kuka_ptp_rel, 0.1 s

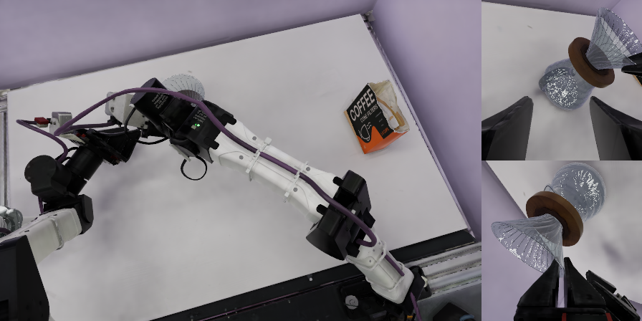R joints 42 138 135 -43 10 -34, 487 68 162, 63 34 -69, -76 41 -50, 4. L joints 0 120 55 61 42 -34, 493 178 123, 74 -67 -5, -52 -62 59, 56. Camera 138 -3 781, 31 -8 -95, -25 -97 0

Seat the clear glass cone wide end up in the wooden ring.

R: PTP_REL {A1 0.06, A2 -0.27, A3 -0.56, A4 0.34, A5 0.06, A6 0.05}
R: GRIP(0.0)
L: GRIP(56.2)
